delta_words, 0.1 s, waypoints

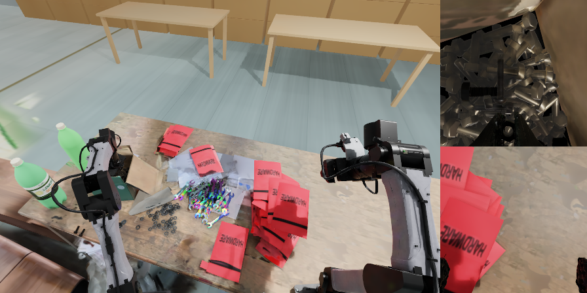R 375 544 415, -4 87 49, 100 1 6, 94. L -477 787 603, -24 95 19, 27 -12 95, 11. Camera 867, 0 71 70, 100 0 0

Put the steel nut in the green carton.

R right 0 tipaway 0 L left 4 up 2 near 1 tipleft 1 close 11
